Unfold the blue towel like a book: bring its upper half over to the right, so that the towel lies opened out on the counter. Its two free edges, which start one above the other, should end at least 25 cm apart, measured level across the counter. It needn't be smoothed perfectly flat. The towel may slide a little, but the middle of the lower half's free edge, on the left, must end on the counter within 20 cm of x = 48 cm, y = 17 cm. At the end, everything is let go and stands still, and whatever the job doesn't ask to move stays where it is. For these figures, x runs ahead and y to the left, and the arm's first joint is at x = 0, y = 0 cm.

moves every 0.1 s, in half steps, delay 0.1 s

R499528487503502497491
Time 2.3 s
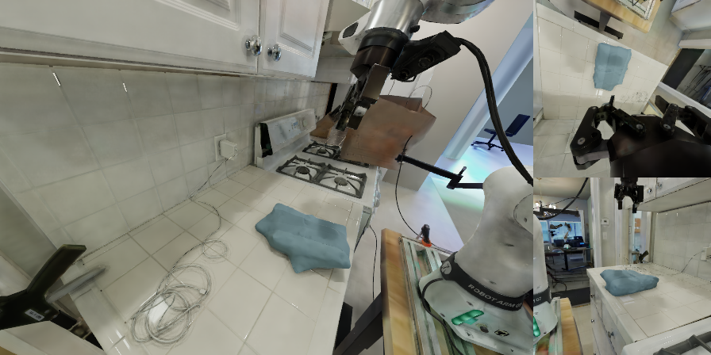C531 R543525342476594478481473406088e665466301

R500556477506504493491
R500554477506504493493
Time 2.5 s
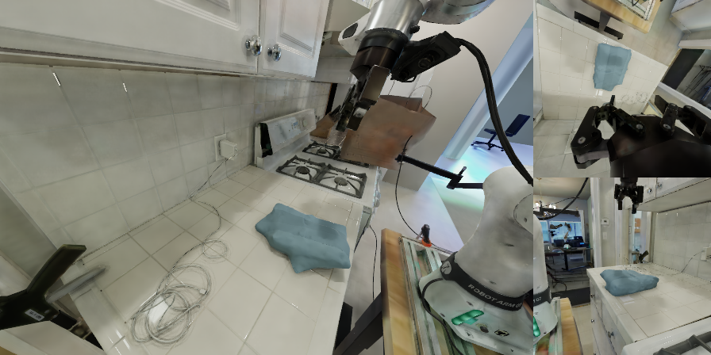C531 R544527341477595478481473406079e665466300

R498568475508506492488
R498574475511506490488
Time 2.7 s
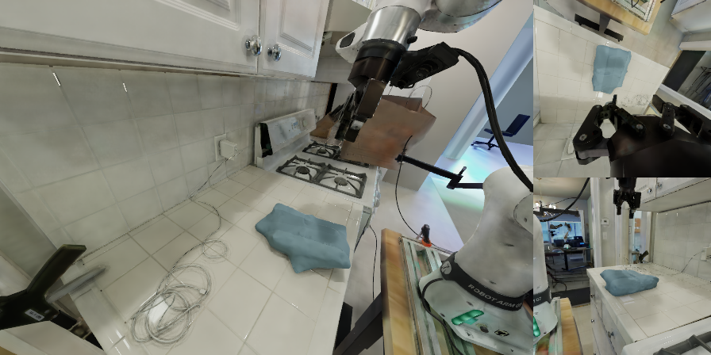C531 R543531338479595478480474405077e665466300

R499582473513508491490
R499590471513508489488
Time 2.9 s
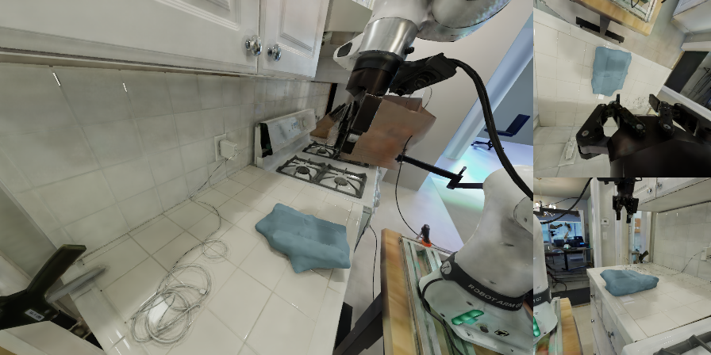C531 R543537336481596480479477405067e665466299

R502594469515508489488
R501592471515508489491
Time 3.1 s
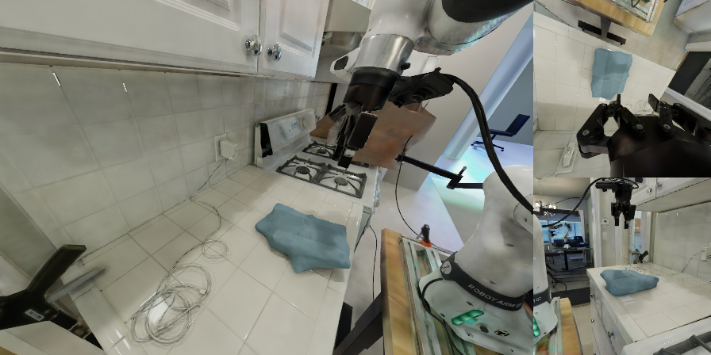C531 R543543333484597483477480405055e664466299

R501594473515508489488
R501594473513508491488
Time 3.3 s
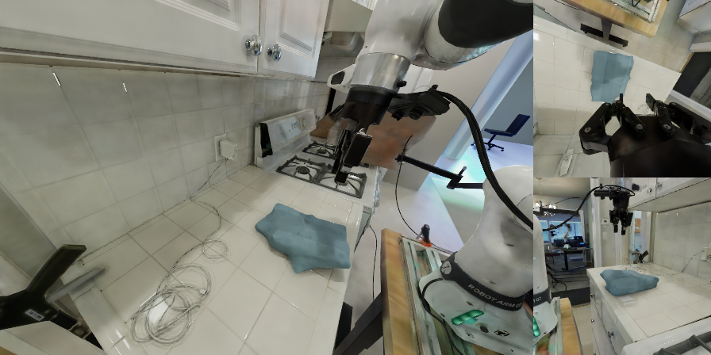C531 R543550330487598486475483405055e663465298

R501592473513508491488
R501592473513508491484
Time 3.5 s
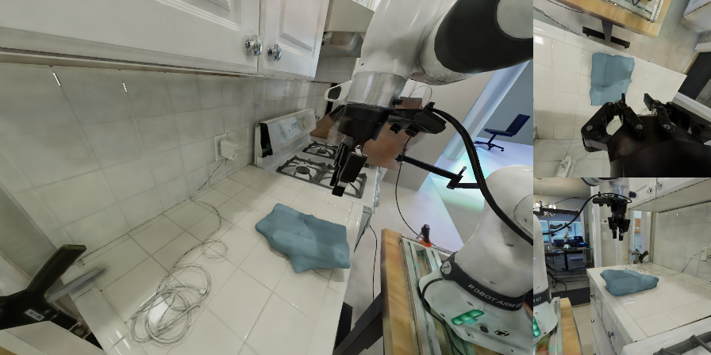C531 R543557328489599488473486405043e661465298

R501594473513508489488
R498592475513508489490
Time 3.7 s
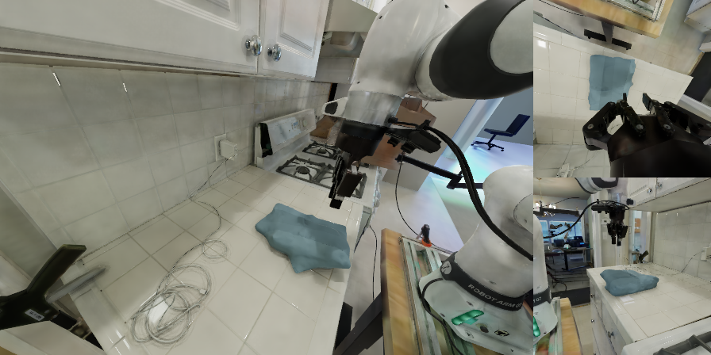C531 R543564326492599491471489405031e658464298

R498590477513508489500
R497584479513506491500
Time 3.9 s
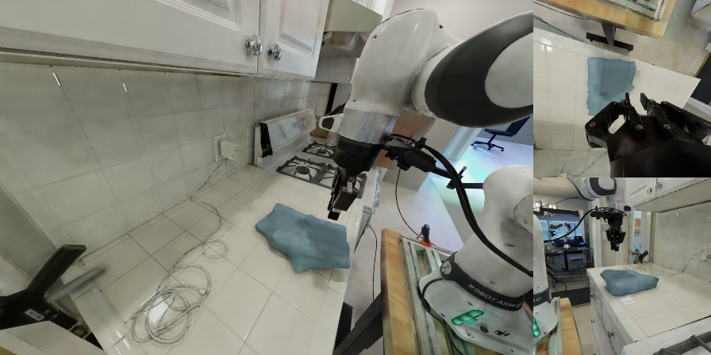C531 R543570324495600494470493405030e655463298

R496576483512506493500
R498564485510506494500
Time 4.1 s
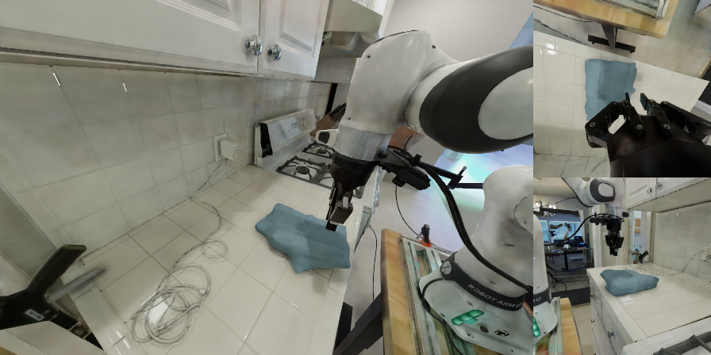C531 R543576322498600496468496405030e652463299

R496546491507504496500
R497536495507504498500
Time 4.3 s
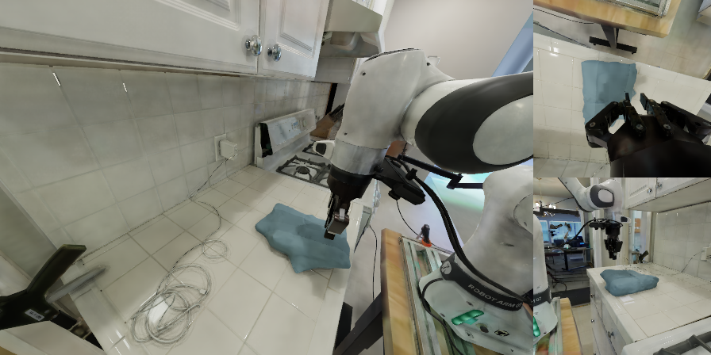C531 R543581321500600497468497405030e649462299

R497530497506502500500
R498528499
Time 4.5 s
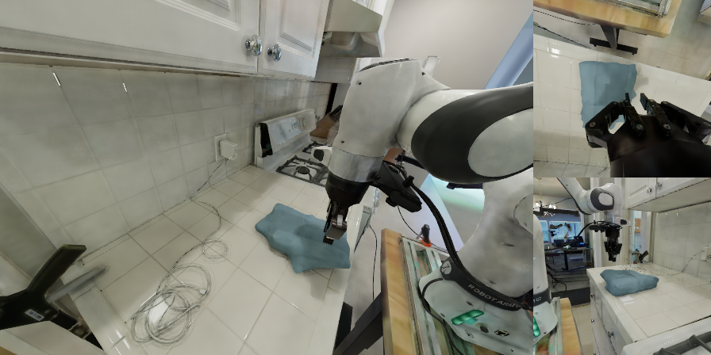C531 R543583320500600498467498406030e647462300

R499526498
R500524500
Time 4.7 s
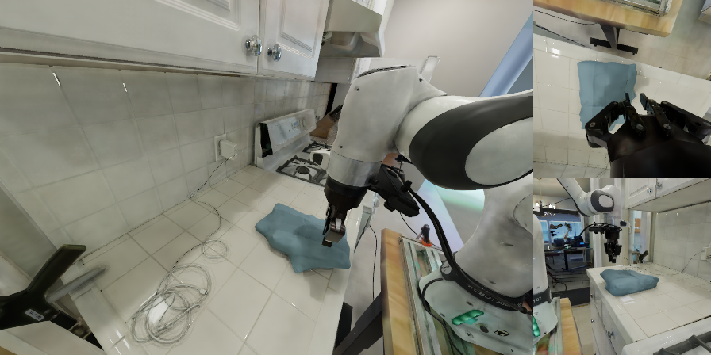C531 R543585320500600498467499405030e645462300

R500522500
R501522498
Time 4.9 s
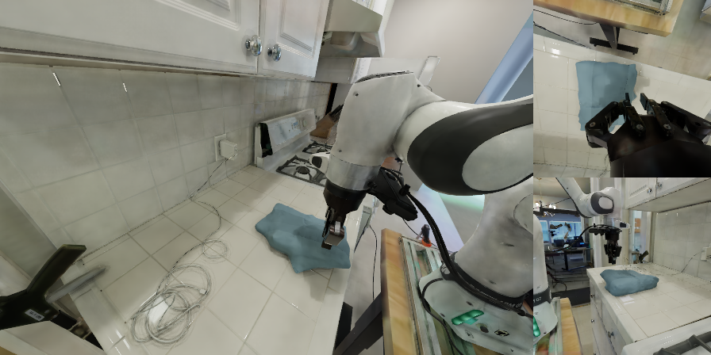C531 R543586320500600498467499405030e644461300

R501520498
R500514500
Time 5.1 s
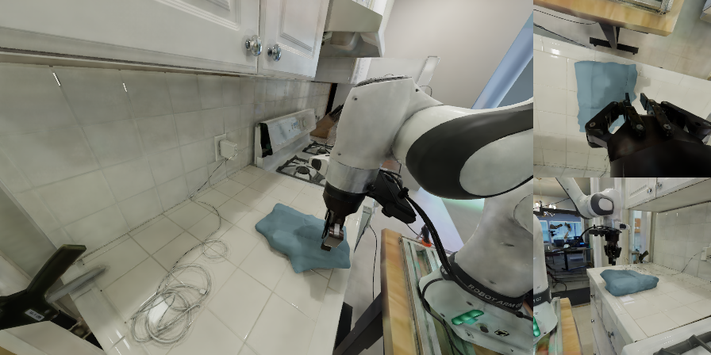C531 R543588319501600498467499405030e643461301

R499508502
R499504502
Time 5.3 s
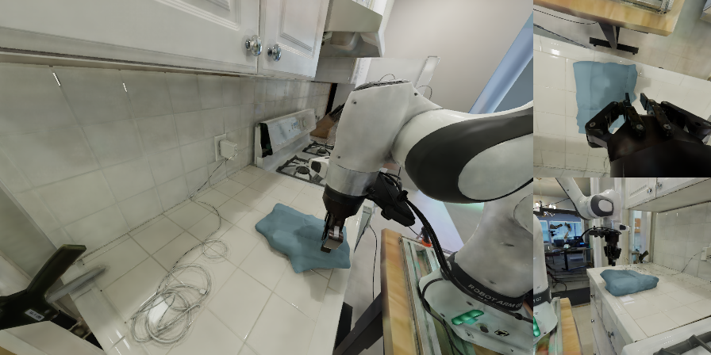C531 R543588319501600498467499405030e643461301

hold
hold
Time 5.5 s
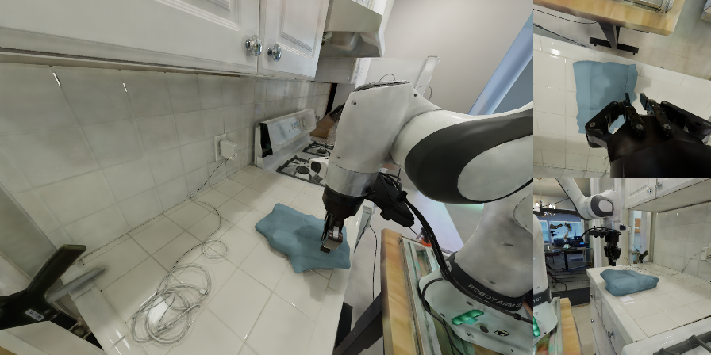C531 R543588319500600499467499406030e643461301

hold
hold
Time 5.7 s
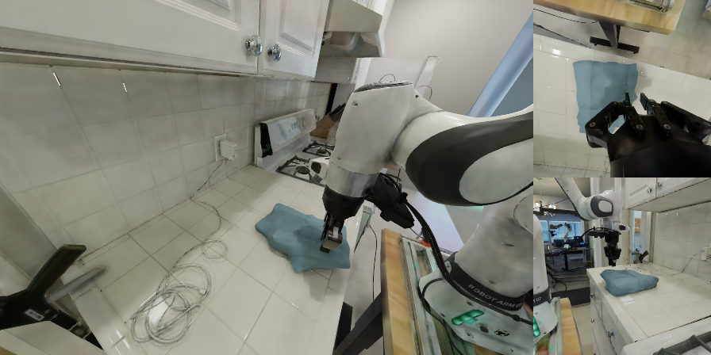C531 R543589319500600500467500406030e643461301

hold
hold
